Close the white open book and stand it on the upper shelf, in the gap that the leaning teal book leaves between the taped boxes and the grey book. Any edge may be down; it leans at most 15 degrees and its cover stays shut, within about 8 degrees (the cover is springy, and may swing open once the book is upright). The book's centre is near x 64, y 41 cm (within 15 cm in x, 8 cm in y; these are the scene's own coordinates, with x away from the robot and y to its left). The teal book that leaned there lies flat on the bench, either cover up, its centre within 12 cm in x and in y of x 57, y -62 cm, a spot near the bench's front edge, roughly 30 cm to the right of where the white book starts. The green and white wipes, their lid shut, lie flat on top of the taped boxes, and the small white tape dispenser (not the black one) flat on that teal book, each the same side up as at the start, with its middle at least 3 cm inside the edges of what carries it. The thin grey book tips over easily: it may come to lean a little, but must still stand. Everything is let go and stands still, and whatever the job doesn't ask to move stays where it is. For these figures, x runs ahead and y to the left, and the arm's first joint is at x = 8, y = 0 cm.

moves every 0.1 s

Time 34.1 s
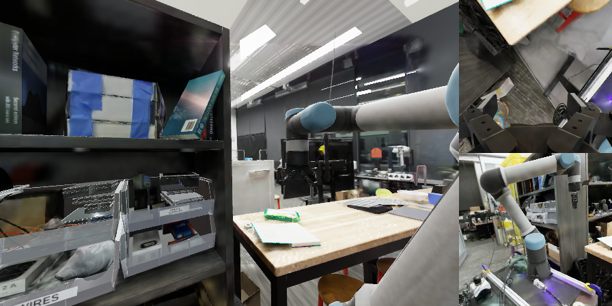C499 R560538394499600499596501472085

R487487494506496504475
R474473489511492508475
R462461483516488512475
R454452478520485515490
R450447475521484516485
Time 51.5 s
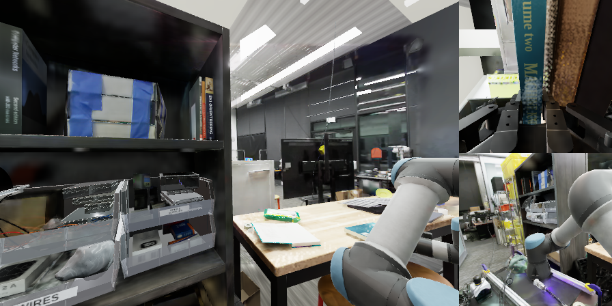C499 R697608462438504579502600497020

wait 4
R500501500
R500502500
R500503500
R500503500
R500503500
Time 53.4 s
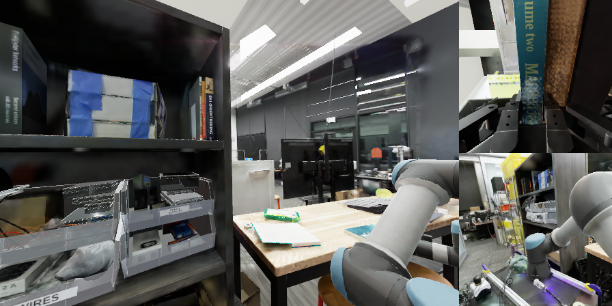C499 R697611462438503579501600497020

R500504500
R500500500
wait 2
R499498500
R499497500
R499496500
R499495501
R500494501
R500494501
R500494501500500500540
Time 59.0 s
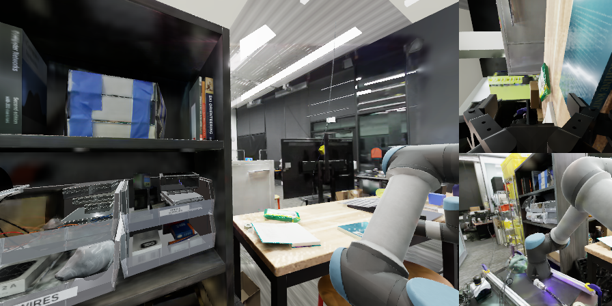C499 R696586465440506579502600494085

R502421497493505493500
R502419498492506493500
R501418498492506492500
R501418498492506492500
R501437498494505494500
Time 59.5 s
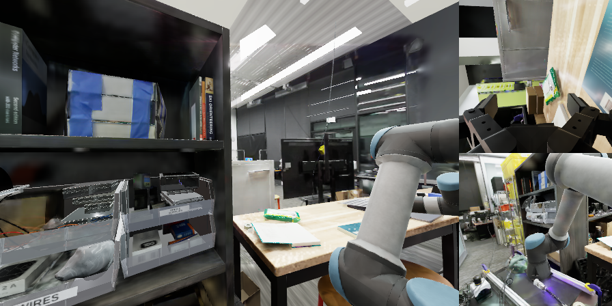C499 R696563465445516582509599486085

R501456499496504496500
R500474499498502497500
R500486499
R500493499
R500496499
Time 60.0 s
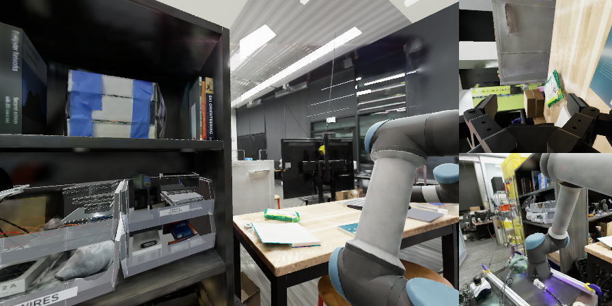C499 R697555465447520583511598483085

R500497499
hold
hold
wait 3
R497501501499499500500
R486502506497497500500
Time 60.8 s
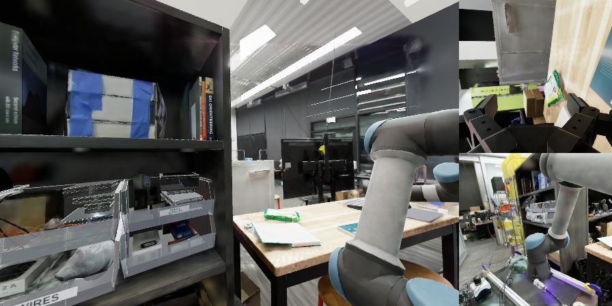C499 R696554465447521582512598483085

R469503512494494500500
R448504519490489500500
R426506525486485499500
R405508528481482498500
R388510529477480496500
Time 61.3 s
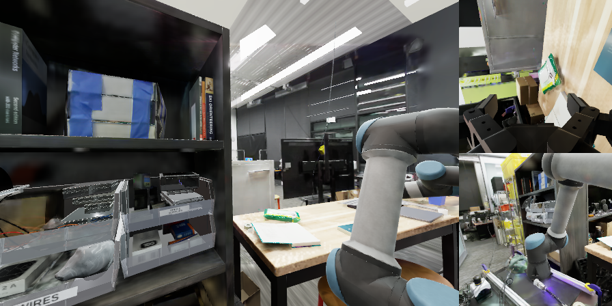C499 R680556470438530573515595474085

R374512528474479494500
R401510520479484494500
R395511517477484491500
R389512513476486488500
R377513511473486484500
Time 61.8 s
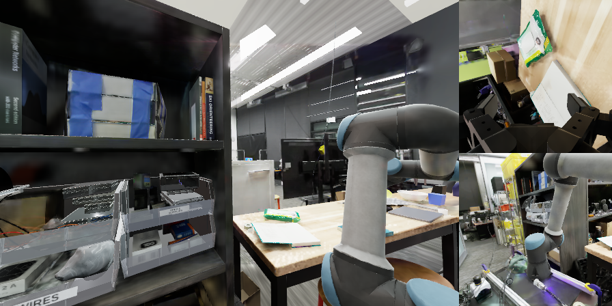C499 R646559477430550550529585455085

R368512508472488480500
R397509504479492483500
R398507501480495480500
R399504498483498478500
R394501496484500475500
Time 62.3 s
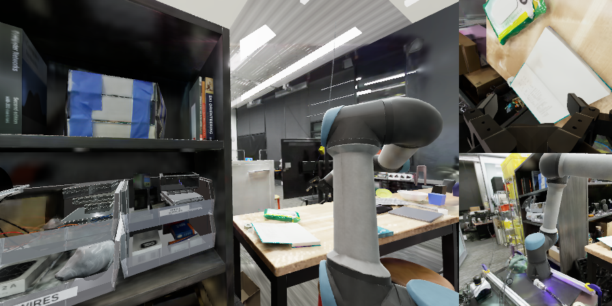C499 R613561478439574529549564440085

R391497494487504473500
R393492492491507472500
R398487491496510473500
R405482489500511476500
R413478489504513479500
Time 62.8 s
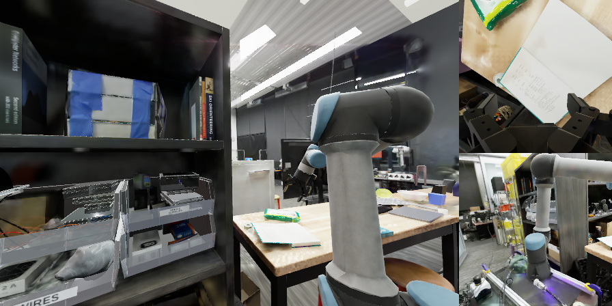C499 R582559475464590524559542432085

R422476488506513482500
R432475488508513486500
R442476488508511489500
R454480489508509492500
R466485492506507495500
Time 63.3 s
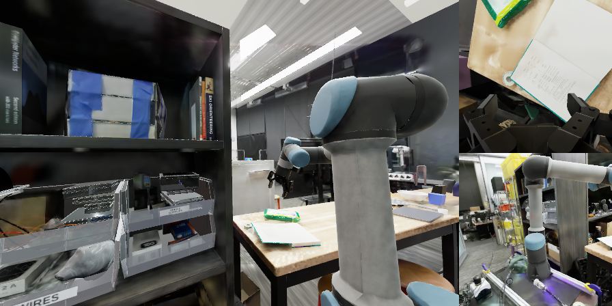C499 R562552472481592534557539427085

R478490494504505497500
R487495497502503499500
R493497498
R496499499
R497500499
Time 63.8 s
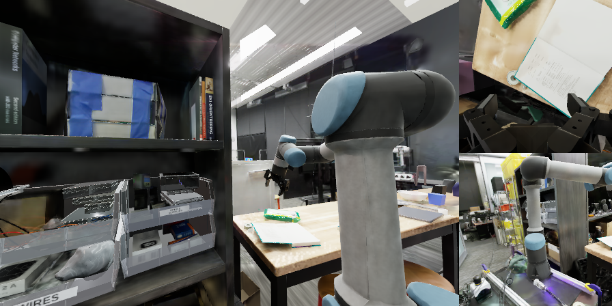C499 R558550471484591537555540427085

R498500500
hold
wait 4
R499504500499501499500
R495512501496503498500
R490525501492507496500
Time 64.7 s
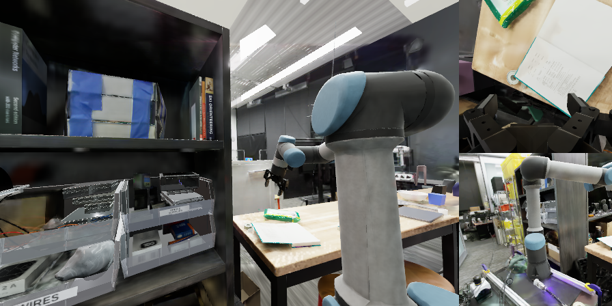C499 R557551471484592536555539426085

R483539502487512494500
R477553502484517490500
R470565500481521486500
R465574498481524481500
R460579495482526476500
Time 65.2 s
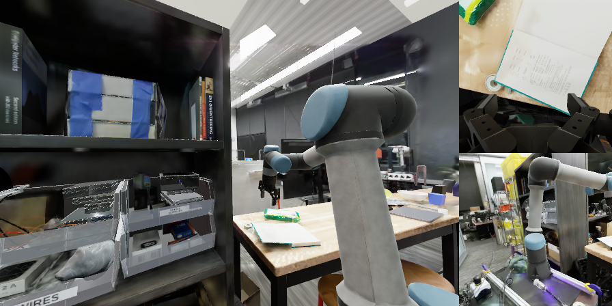C499 R550567471500598522543519412085

R456581493485526472500
R454580491489525469500
R453576489494522467500
R453570488498519467500
R455562488502515469500
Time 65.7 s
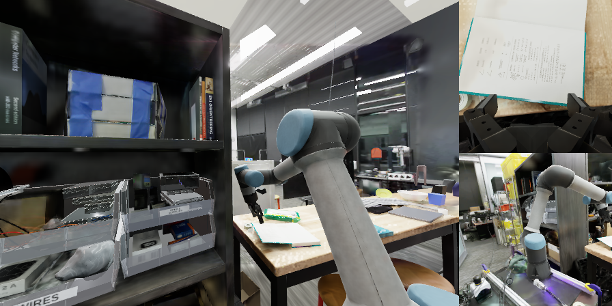C499 R536590468534594507522499402085

R459553489505512472500
R465542491506508477500
R474531494505505482500
R483520496503503489500
R490512498502502493500
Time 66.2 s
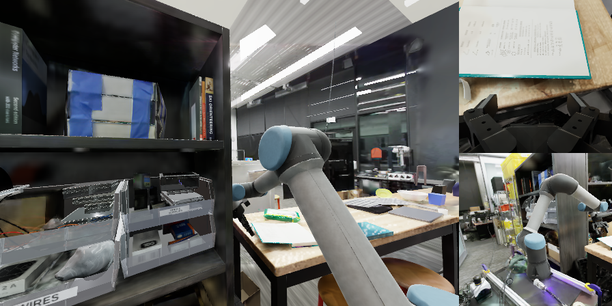C499 R527602465555583507513500401085

R495506500501501496500
R498503500
R499502501
hold
hold
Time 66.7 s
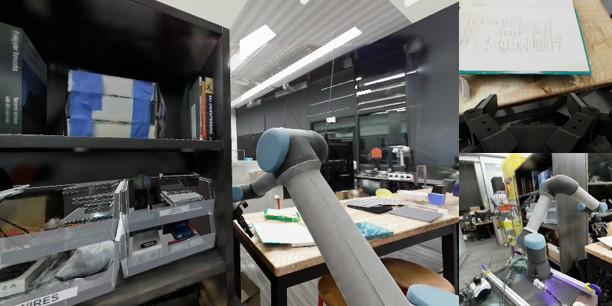C499 R526603465557582507512500401085

hold
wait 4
R503505500
R505510501
R508515501
R510518501
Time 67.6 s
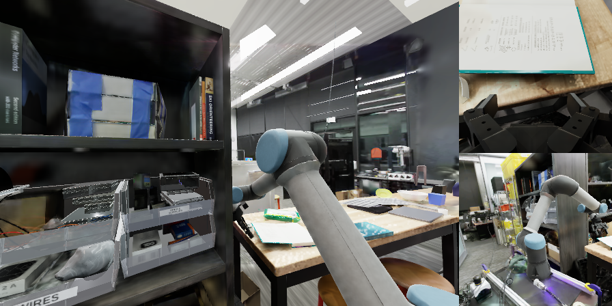C499 R527605465557582507512501401085

R511520501
R512521502
R513521502
R514521502
R517517501
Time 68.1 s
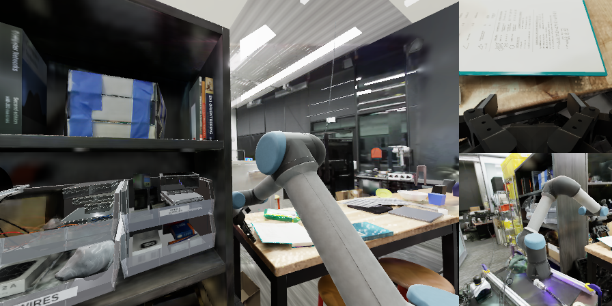C499 R530610466557582508512501401085

R520513501
R522509501
R524505501
R519503501
R513500500
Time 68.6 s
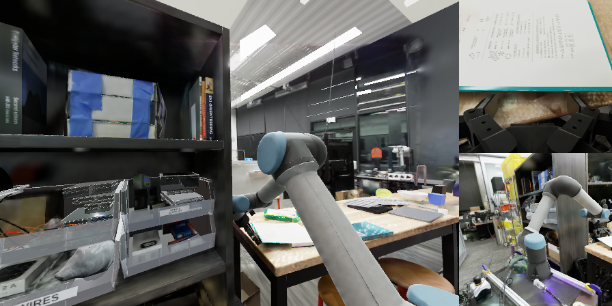C499 R535614466557582507512500401085

R510489500
R508478500
R511467500
R514458500
R523452502
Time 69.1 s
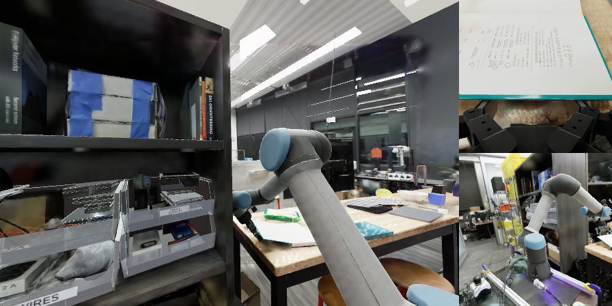C499 R538608466557582507512500401085

R530449503
R541449504
R549452504
R556454504
R560456504
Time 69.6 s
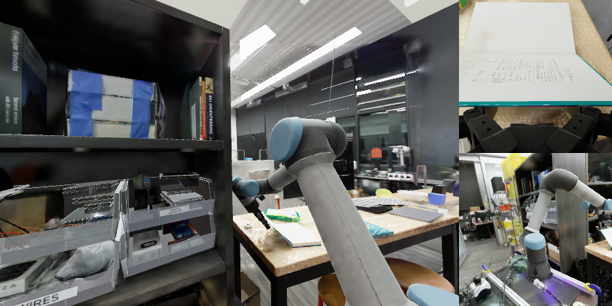C499 R550594468557582507512500401085

R562457504
R563458504
R563459504
R563459504
R548469502
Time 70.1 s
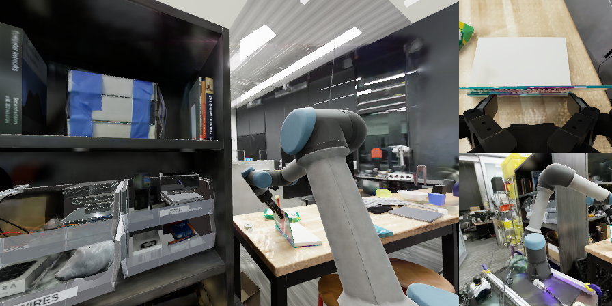C499 R568582470557582507512500401085

R533478501
R520487500
R511492499
R506495499
R503497498
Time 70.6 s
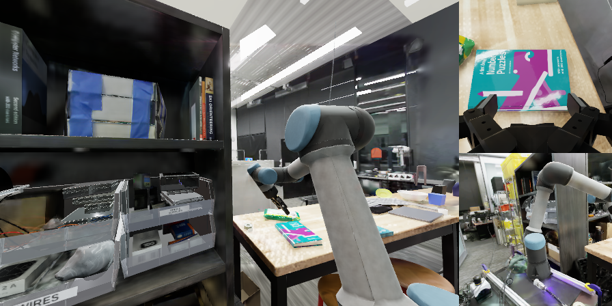C499 R574578470557582507512500401085

R502497498
R501498499
hold
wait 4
R498501501499499501500
R496503504498497502500
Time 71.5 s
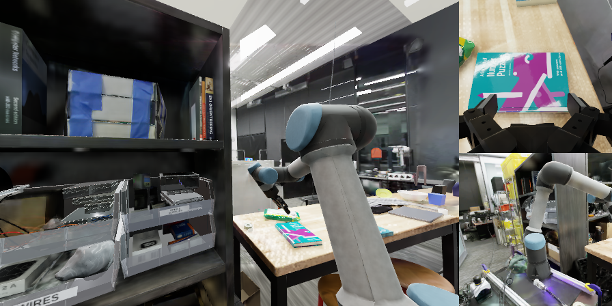C499 R575577470557582507513500401085

R492504508495493503500
R487507513492489504500
R482509518489484506500
R476511523486480508500
R470513527484475509500
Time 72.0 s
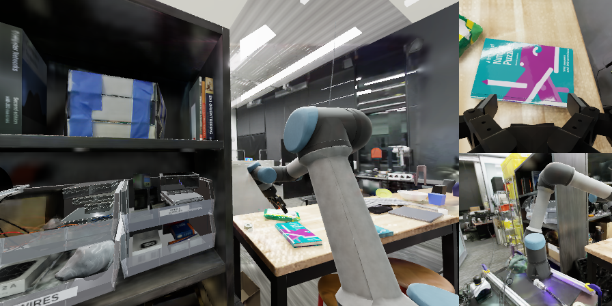C499 R571578474552585507525493403085

R465515530482471511500
R461517533481467512500
R458518535480463513500
R455518537480460514500
R452519538481458515500
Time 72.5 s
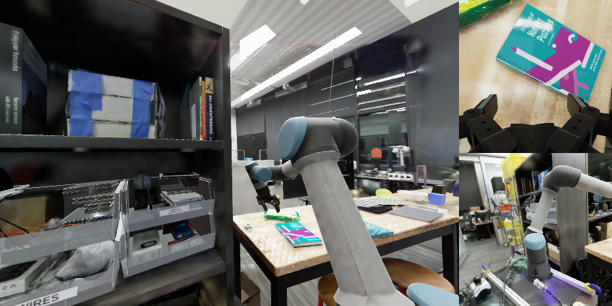C499 R560583484539592505558480421085

R450518538482456515500
R449518537484455516500
R449518536485455516500
R449517534487455516500
R450516532489457515500
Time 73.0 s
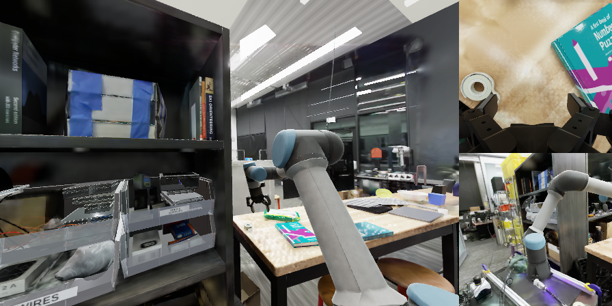C499 R545588495521598503590482459085

R452515530491458515500
R455513527492461514500
R459512524494464513500
R464511521495468512500
R469509517497472510500
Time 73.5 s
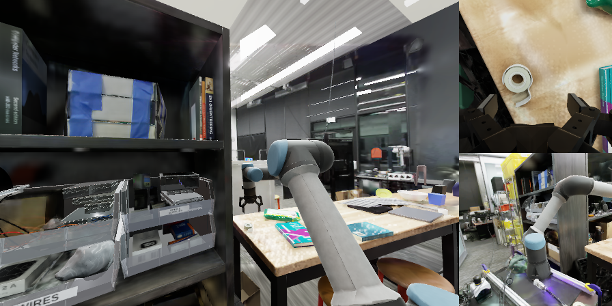C499 R532591503506600501600494499085

R475508514498478508500
R481506510498484506500
R487505506499490504500
R492504503499494502500
R495504502499497501500
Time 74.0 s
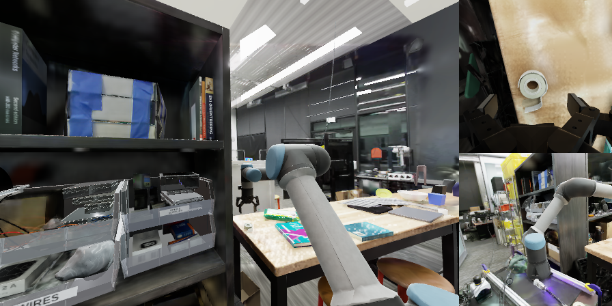C499 R527592506500600500599500515085

R497503501
R498503500
R498503500
R499502500
hold
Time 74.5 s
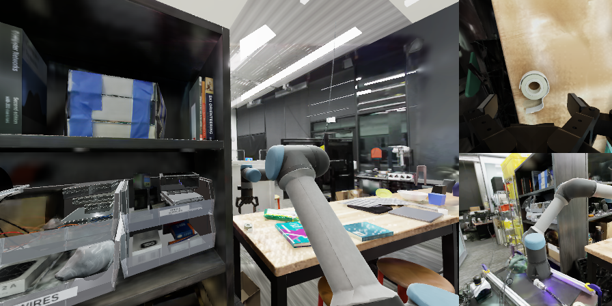C499 R527593506500600500599500516085

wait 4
R501519499500497500500
R504555496500491500500
R505574493500488500500
R505566493500489500500
R504548494500492500500
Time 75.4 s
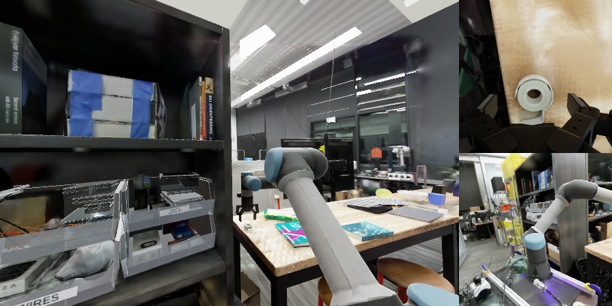C499 R527606505500600500597500524085

R503528496500496500500
R503515497
R502508498
R502504499
R501501499
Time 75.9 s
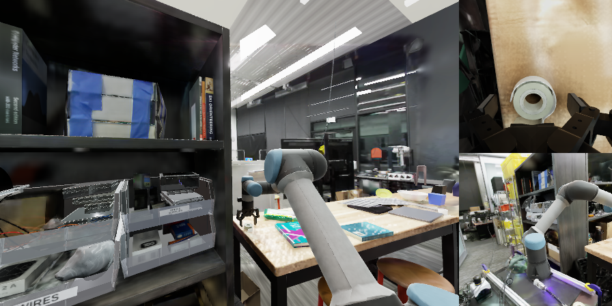C499 R528612504500600500596500526085

R501499500
hold
R500498500
R500498500
R500498501
R500498501
R500498501
R499498501
R499498501
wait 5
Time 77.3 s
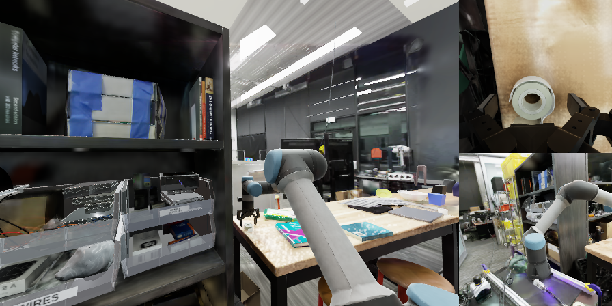C499 R528611504500600500597500526085

R500500500500500500460
R500500500500500500460
R500500500500500500460
hold
R500500500500500500460
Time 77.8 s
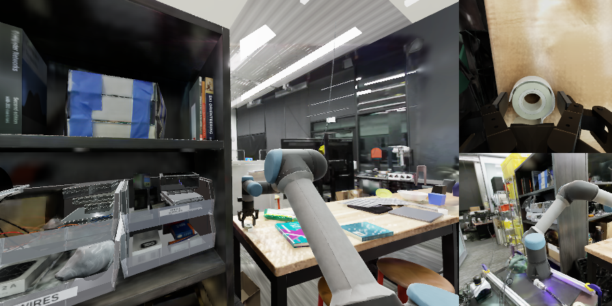C499 R528611504500600500597500526055

R500500500500500500460
R500500499500500500460
R500500499500500500460
R500500500500500500460
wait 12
R504485499
R508470499500502500490
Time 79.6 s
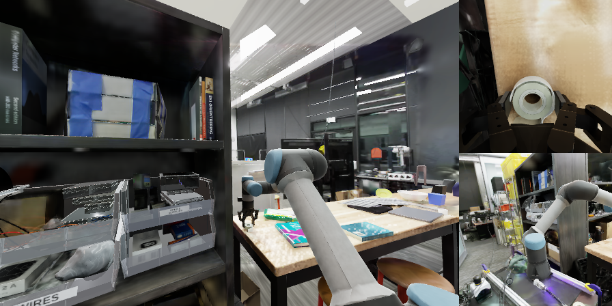C499 R528611504500600500597500526050

R523458497500508500490
R538451497500513500490
R551449496500518500490
R559449495500521500490
R564450493500522500490
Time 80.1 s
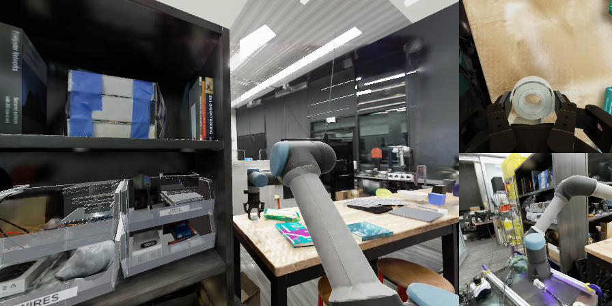C499 R539597503500600500599500513050

R566450493500523500490
R567450492500523500490
R567450492500523500490
R551462494500518500490
R535475495500512500490
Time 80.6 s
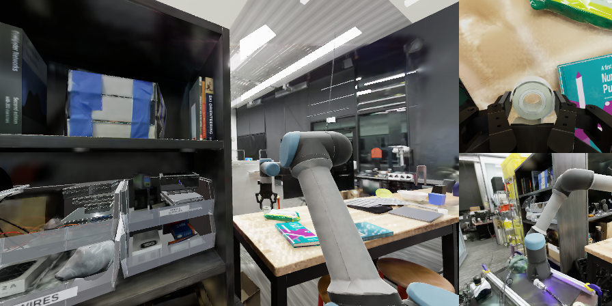C499 R557583501500600500599500490050

R521486497500507500490
R511493498500504500490
R506497498
R504498499
R502499499
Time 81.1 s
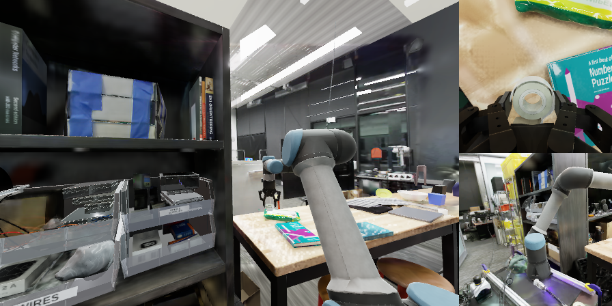C499 R561580501500600500599500485050

hold
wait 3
R510502503
R538507510
R581514518
R631523524
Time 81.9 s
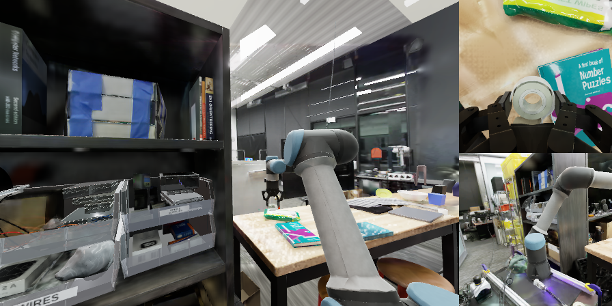C499 R570581503500600500599500485050

R616522521
R653528517
R617522511
R654528503
R620523500
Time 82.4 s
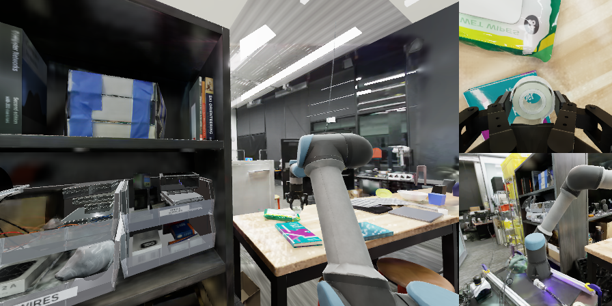C499 R610588507500600500599500485050

R657529489
R622523490
R653529476
R617523479
R641527466
